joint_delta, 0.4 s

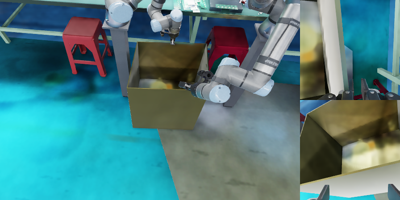R joints 66 -142 -86 -72 56 174, -402 14 686, 62 34 -71, -1 -90 -43, 87. L joints 204 -148 -139 26 108 206, 110 109 571, 34 0 -94, 94 0 34, 15. Camera -1091 153 1555, 56 5 -83, 11 -99 1

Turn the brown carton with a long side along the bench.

R500500500500500501501 L501499501503503501485
